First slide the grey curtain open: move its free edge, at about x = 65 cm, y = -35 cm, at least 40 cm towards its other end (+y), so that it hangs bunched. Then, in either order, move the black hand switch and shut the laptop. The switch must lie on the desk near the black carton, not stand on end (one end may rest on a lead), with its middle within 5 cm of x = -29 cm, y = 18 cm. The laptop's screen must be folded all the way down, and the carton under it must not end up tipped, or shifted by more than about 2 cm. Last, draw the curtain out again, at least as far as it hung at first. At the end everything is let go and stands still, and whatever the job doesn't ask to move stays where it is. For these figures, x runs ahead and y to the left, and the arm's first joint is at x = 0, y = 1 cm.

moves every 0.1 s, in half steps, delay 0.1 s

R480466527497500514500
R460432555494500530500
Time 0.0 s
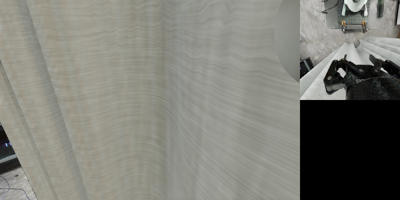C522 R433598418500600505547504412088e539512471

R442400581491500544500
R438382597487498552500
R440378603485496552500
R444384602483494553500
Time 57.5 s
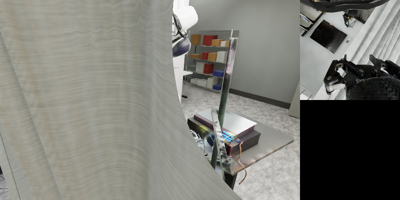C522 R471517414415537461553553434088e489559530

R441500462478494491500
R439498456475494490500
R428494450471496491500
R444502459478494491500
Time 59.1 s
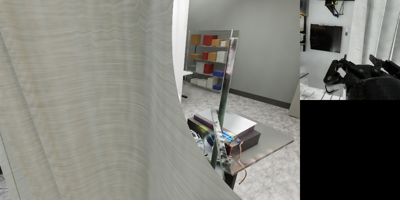C522 R434511392415523452551510415088e483557527

R468498471489496493500e504484494
R475498473491494493500e507484495
R478498476492496495500
R477498479492496495500
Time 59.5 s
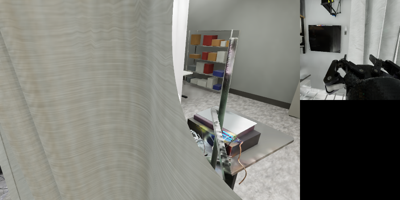C522 R431511390416521450552505415088e483556527

R478500480492496495500
R479500478492496495500
R484502480493494494500
R489502483496494495500
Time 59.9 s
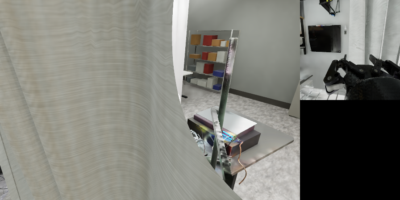C522 R428510388415520450551502414088e483555526

R493502486498494494500e501494497
R495500487499494496500e504494499
R496502489499494496500
R496502489499494496500
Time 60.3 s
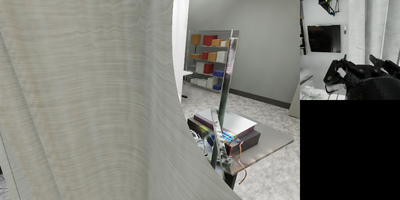C522 R428510388416520450551501414088e483554526

R497504492501496496500
R498504494
R501502497
R503504497
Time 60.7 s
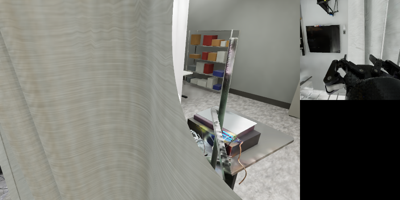C522 R427510387417520449552500415088e484554526

R504504499
R503504501
hold
hold
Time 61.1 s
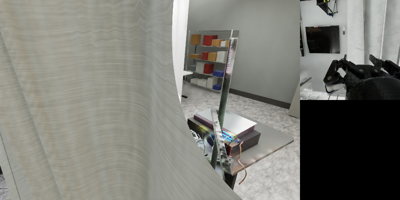C522 R427511386417521448553500415088e484553526

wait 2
R479502482
R457508463
R456508461
R441506449
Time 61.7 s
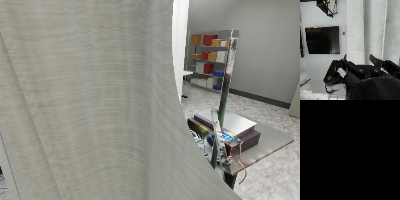C522 R423513384418523448553500415088e483552524

R436504441
R434502437
R436504436495500504500e465460455
R444500442494500502500e470464460
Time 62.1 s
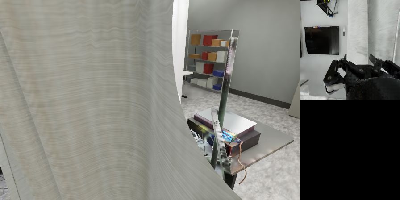C522 R414515378418524448554502416088e480547520

R450500450492502503500
R467496463493502505500
R483494472493502505500
R495492481494500502460
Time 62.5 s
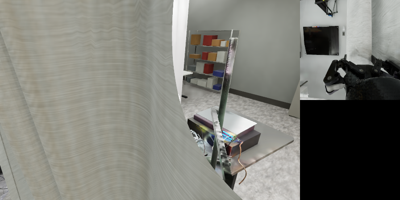C522 R408516374417524449553502415088e478544517

R501492485494500502460
R500492487494500502460
R502494487494500502460
R502496487494500502460
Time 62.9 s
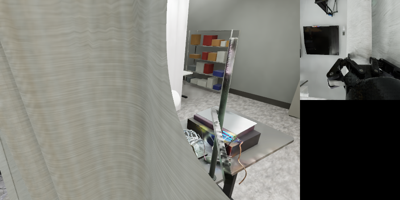C522 R408515373417523449553501415056e478543516

R503498486496498501460
R503498490498498501460
R502500495500500500465
R498500501500500500474
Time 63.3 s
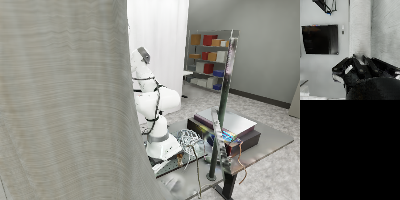C522 R409515370418521447554500416016e476543515

R491500510500504500484
R474500535500504500491
R460500555500504500493
R447500575500504500494
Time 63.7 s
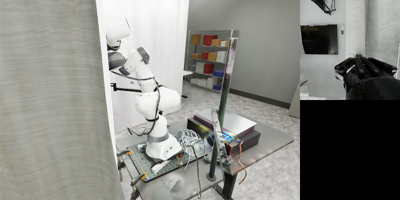C522 R407515371417521448553500415007e476544516

R439500588500500500494
R452500577
R454500579e518554544
R456500578e520552542
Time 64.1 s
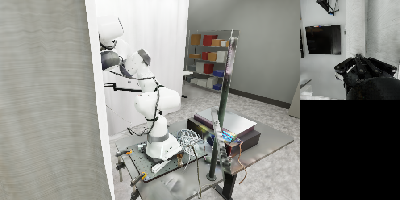C522 R398515382416522450551500414006e478548520

R453500581
R450500584
R451500586500494500495
R453502586500492500495
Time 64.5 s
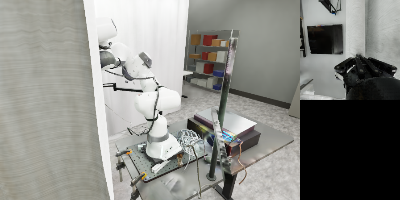C522 R389515394415521451550500413006e480554524

R454502583499492498495
R454502583499492498495e529536528
R456502582499492498495e532528524
R454502583499492498495
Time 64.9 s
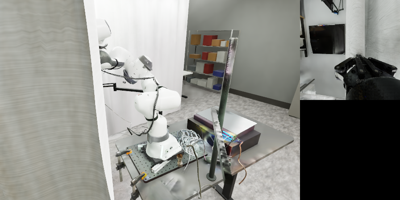C522 R380515406416520450551500414006e482560528

R452502584499494498495
R453502581499494498495e525518516
R452502579499492498495e523516515
R452502579499492498495
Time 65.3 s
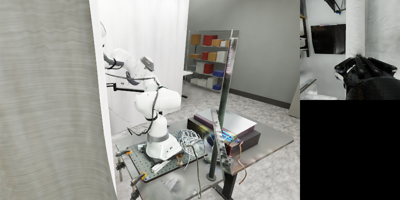C522 R371515418416521451551500414006e485562530

R450502580499494498495
R450502580499494498495
R450502578499492498495e511508507
R451502575500492500495e511504507
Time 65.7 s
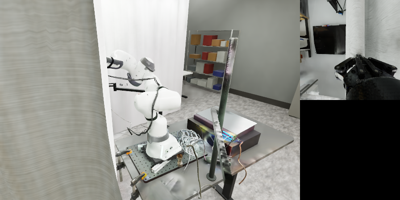C522 R362515430416521451550500414006e486564531

R449502576500492500495
R448502579
R447502577
R447502577497494499495e500502500
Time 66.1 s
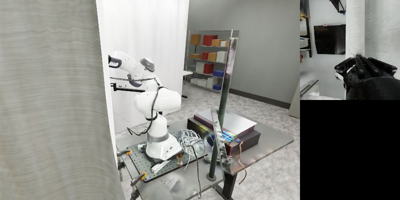C522 R354515442416522451550501414006e486565531

R446502573497492499495e496502499
R445502571498492501495
R441502573
R441502571
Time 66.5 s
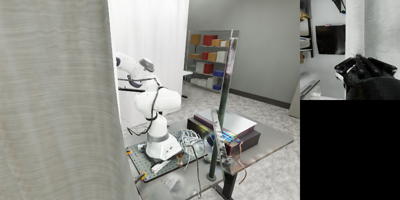C522 R345515455416522451551501414006e485566531

R440502569498494501495e478500491
R456502544497492499495e483498494
R476502522497494499495
R488502502497494499495
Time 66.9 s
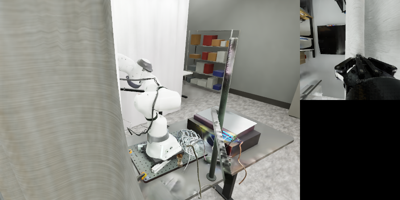C522 R338515464416521450551501414006e483566531

R497502492
R499502492498494501540
R500502494498494501540
R500502494500496500540
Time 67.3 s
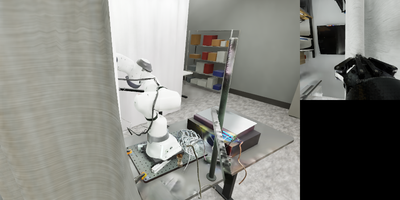C522 R338516464417522449552499415017e482567530

R502496495501498502540
R503490497501498502540
R504492499503500501540e508482499
R502494499503500501540e508484499
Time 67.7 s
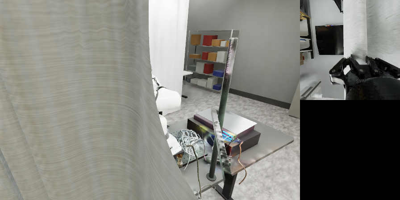C522 R337515463418521447554499416055e482566530

R501498502503502501534
R500502506502502499524
R500504511500502500515
R526494525500502500506
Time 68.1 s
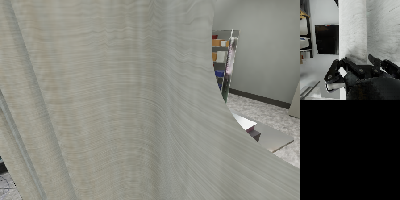C522 R337515463417521448554500416088e483564530

R551484539
R562480537
R579476541
R584480537e572504523
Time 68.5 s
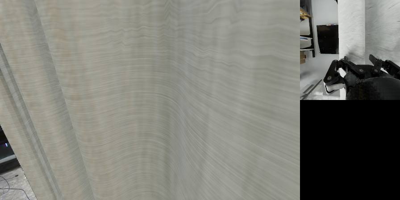C522 R342511469416520450551500414088e489564532

R583486529e569506519
R566496512501494497500
R556500503503494497500
R550500497503494497500
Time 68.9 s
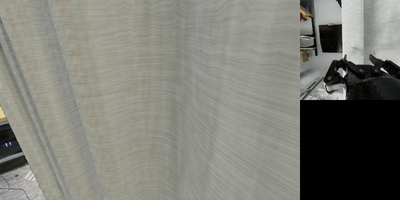C522 R351509476415520450551500414088e497563534

R547498495501494497500e531506508
R546496498501494497500e532506507
R544498499501494497500
R540498498501494497500
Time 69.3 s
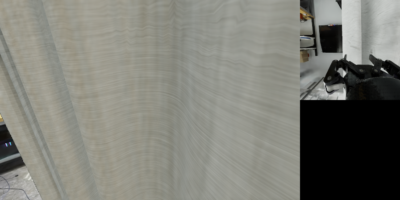C522 R355508478416520450551499414088e501563534

R538498494503494497500
R536498493503494497500e525502504
R538498494503494497500e527502503
R534500494
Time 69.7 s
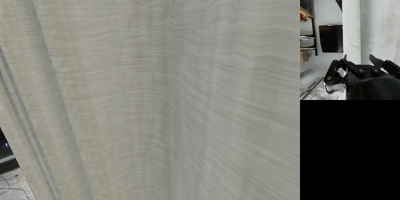C522 R357507479416520449552499414088e504562535

R529502492
R523502487
R520504484
R516502486
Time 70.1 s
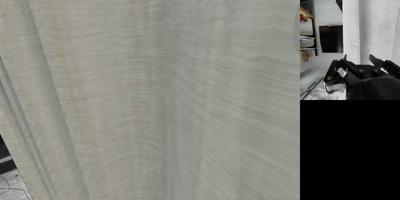C522 R359507479417521449552500415088e506561535

R512502493
R508502499
R505502502
hold
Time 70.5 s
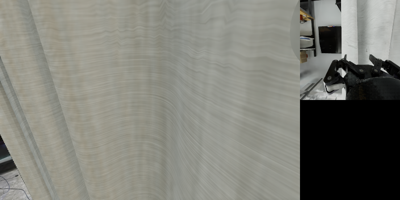C522 R360507478417522449553500415088e506561535

hold
hold
hold
hold
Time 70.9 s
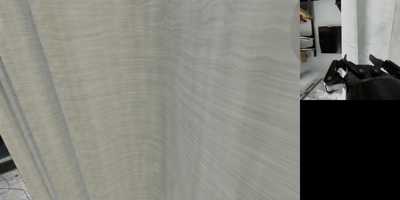C522 R361507478417522448553500415088e506562535

hold
R499498496
R497498497
R497498499
R497498499
R497498499
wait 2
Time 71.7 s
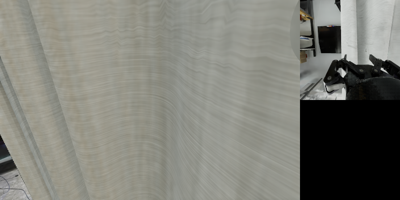C522 R361507478418522448554500416088e506563535

R497498503
R497498503
R497498503
R497498503
R497498503
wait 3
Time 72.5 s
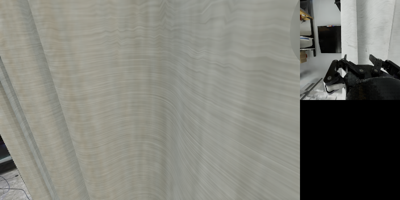C522 R361507478418521448553500416088e506563535

done
